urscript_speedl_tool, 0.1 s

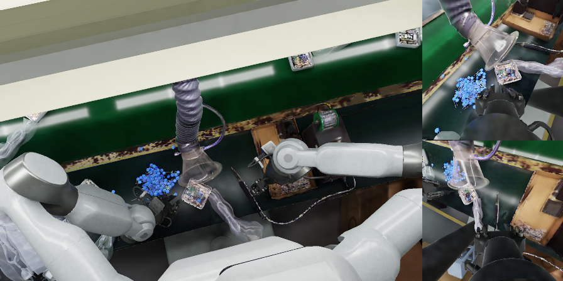R 166 1103 87, -16 96 -21, 78 26 57, 60. L -128 1190 57, 29 90 31, 75 -2 -66, 21. Camera 1235, 0 97 23, 100 0 0

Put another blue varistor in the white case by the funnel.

speedl(in_tool([0.000, 0.000, 0.000, 0.00, 0.00, 0.00]), a=5) # right
rq_move(83) # right
speedl(in_tool([-0.016, -0.035, 0.001, 0.03, -0.04, 0.08]), a=5) # left
rq_move(185) # left
